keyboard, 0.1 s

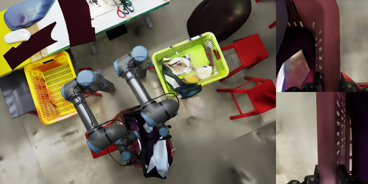R 220 1693 -263, 14 99 -4, -94 12 -30, 33. L -112 1692 -524, 8 97 -24, -95 0 -31, 30. Camera 2086, -3 100 6, 100 3 0

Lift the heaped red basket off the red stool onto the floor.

R> d1 f5 x33 L> d1 f5 x30
